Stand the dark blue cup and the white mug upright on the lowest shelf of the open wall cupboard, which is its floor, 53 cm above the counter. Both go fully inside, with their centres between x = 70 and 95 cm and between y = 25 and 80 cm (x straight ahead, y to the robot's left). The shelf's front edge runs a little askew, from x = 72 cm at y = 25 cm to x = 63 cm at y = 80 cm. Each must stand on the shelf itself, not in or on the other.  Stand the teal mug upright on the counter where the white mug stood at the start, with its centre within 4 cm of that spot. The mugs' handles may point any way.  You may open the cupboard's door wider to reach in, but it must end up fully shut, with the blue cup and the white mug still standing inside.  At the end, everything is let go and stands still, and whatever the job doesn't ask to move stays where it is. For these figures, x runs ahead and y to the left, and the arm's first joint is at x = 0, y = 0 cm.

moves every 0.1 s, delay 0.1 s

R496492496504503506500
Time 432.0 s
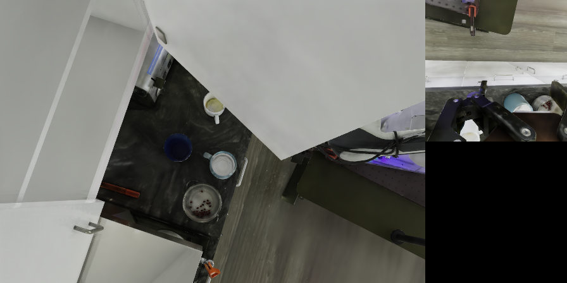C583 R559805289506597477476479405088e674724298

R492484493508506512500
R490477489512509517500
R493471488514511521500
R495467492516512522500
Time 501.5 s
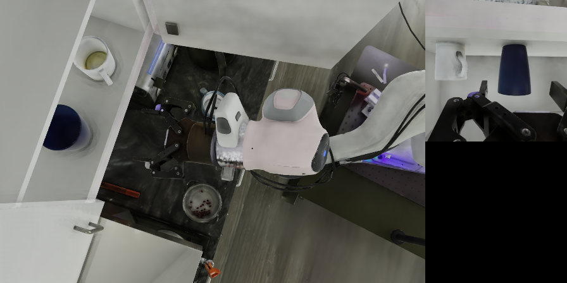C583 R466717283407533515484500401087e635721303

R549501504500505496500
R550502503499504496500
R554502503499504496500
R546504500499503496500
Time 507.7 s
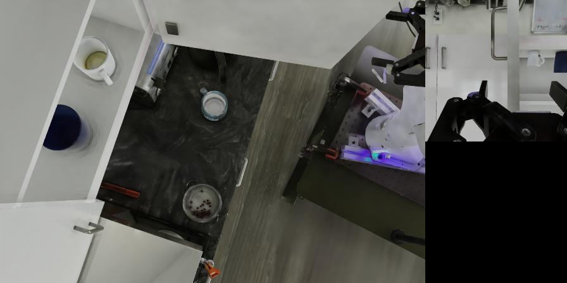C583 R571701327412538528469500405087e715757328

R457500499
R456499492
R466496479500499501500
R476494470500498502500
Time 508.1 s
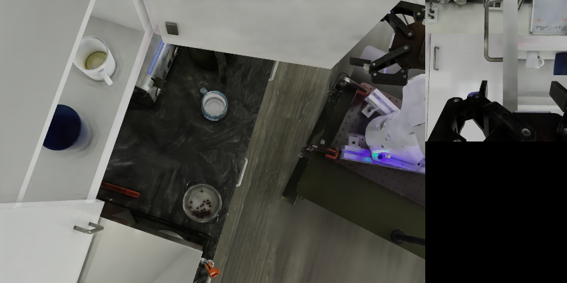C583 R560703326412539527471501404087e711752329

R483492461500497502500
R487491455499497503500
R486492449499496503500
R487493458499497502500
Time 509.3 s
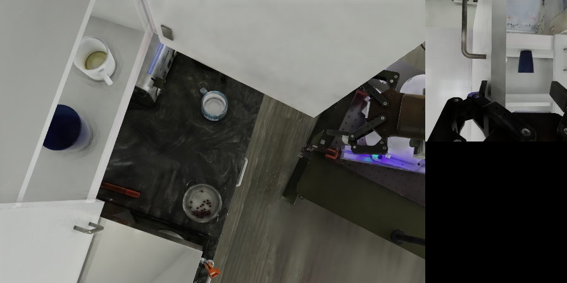C583 R549703292408536516483502401087e701741327

R472495462499497501500
R469495461499497502500
R466495459498497502500
R470495466498498502500
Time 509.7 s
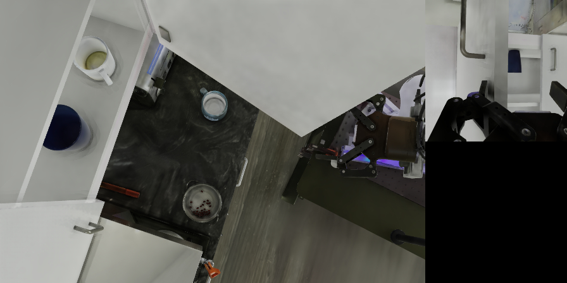C583 R543703281408536512488502401087e695736325

R466495466498497502500
R464495466499497502500
R460495464499497502500
R465495469499498502500
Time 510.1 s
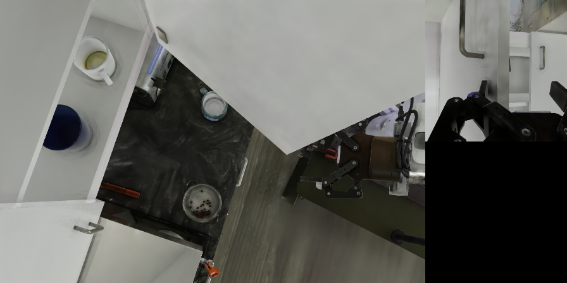C583 R535703271407535508492502400087e688731322

R462495469498497502500
R459495470498497502500
R455495468498496502500
R461496474498497501500
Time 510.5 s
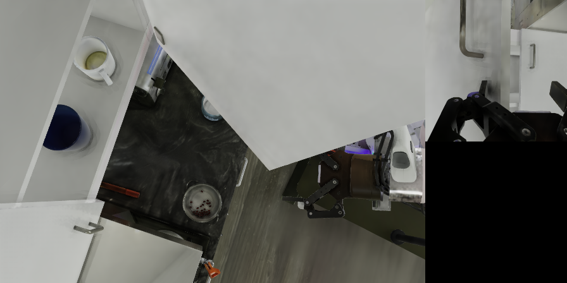C583 R527703263406535504496502400087e680727319

R457496475498497501500
R454495476498497502500
R450495475498497502500
R457496480498498502500
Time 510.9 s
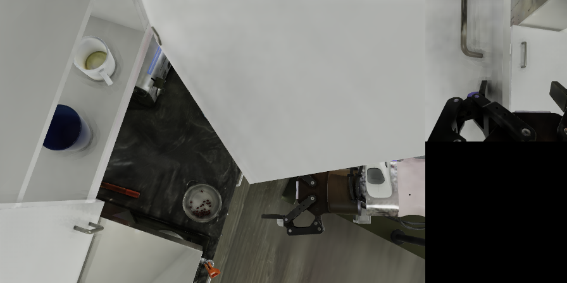C583 R517703255406535500500502400087e671723315

R454496481498498502500
R451496483
R447495483498499502500
R453495486
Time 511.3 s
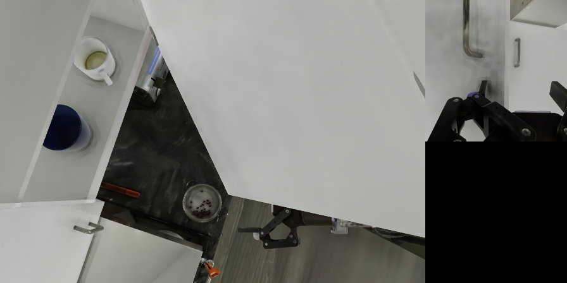C583 R506703250406534498503501400087e661721311

R450496487
R448496488
R444496488
R451496491
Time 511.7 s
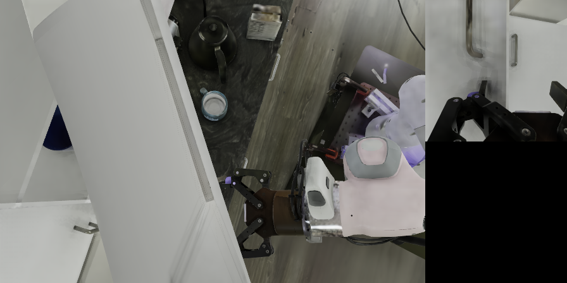C583 R495703245406534497503501400087e650720306

R449496491500500503500
R447496492
R443496493
R450496495
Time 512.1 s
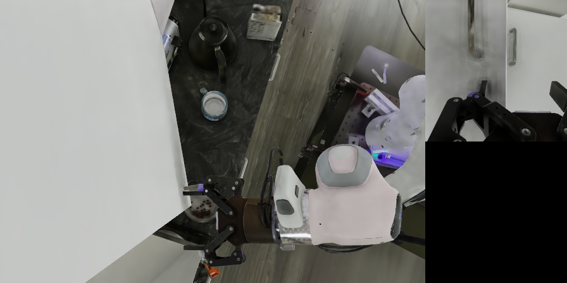C583 R483703242406533497503501400087e639720301

R448496497
R446496498
R442496500
R449496501
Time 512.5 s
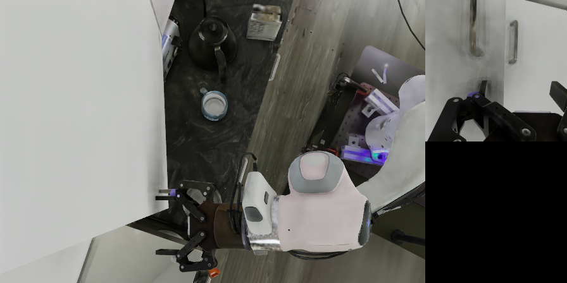C583 R471702240405533498503502400087e628723297

R446497506
R446498509497500502500
R448498512497500501500
R451498512
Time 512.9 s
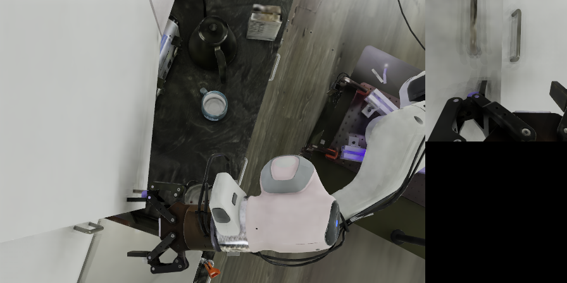C583 R459702240405532497504502400087e617728293

R461498510
R466499510
R471500510
R474500511
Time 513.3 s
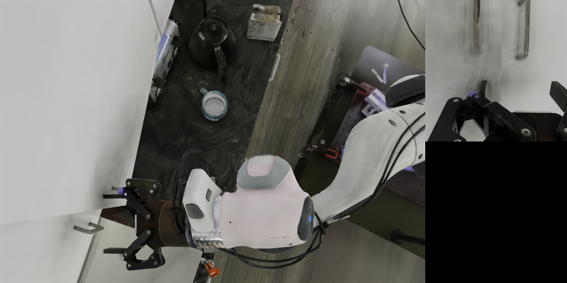C583 R451702241405531497504502400087e608733290

R479501511
R481501511
R482502511
R484503511
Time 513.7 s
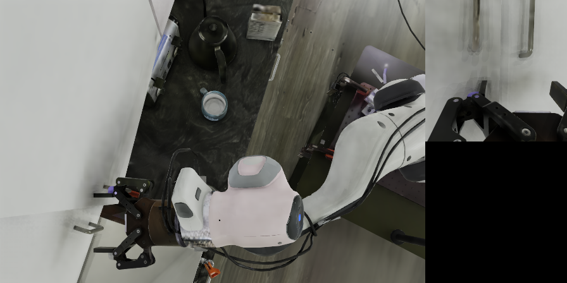C583 R447701242405530497504502400087e604736289

R483503512
R483504512
R484504512
R485504512
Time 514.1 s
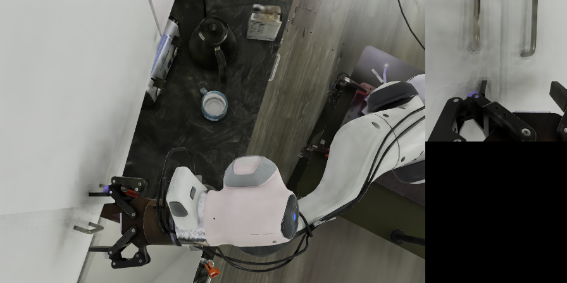C583 R445701242405530497504502400087e601738288

R486504511
R487504511
R489504511
R490504511
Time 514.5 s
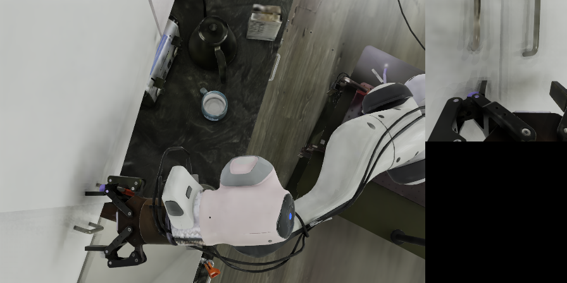C583 R444701242405530497504502400087e599739288

R491504511
R491504511
R492504510
R493503507
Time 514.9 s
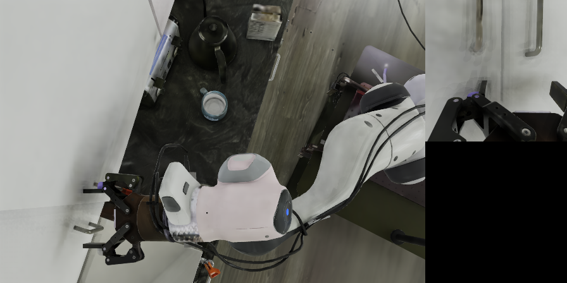C583 R443701244405531497504501400087e598740288

R496502502
hold
R500500500
hold
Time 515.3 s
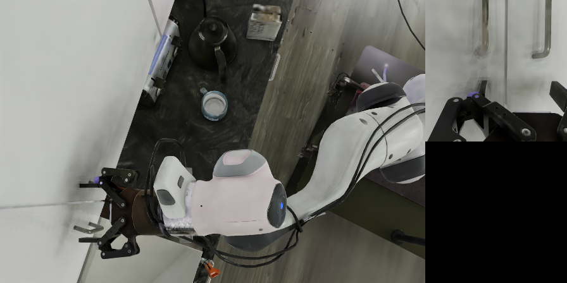C583 R442702245405531496504500400087e597741289

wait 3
R515497500
R529493500
R541491500
R543493502
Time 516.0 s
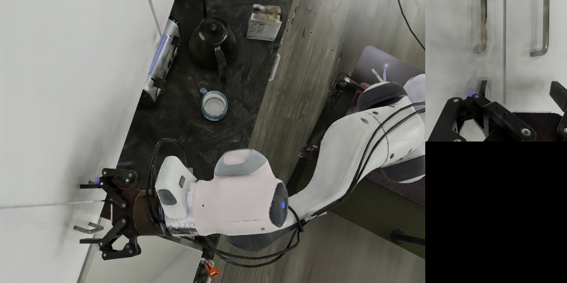C583 R444700245405530495505500400087e600739289

R546495503
R544498503
R540501503
R536503503
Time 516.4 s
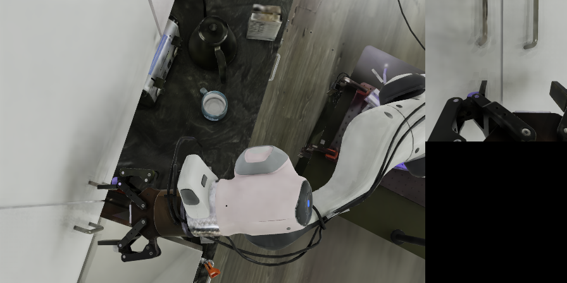C583 R453696245405531495505500400087e608732292

R532504503
R528504503
R525503503
R524503503
